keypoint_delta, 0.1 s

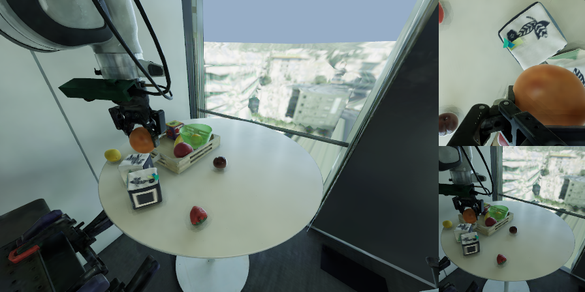R -205 211 373, 2 100 2, -98 2 21, 69. Camera 377, 2 50 87, 100 -3 0

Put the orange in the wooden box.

R496511552454502503534498487
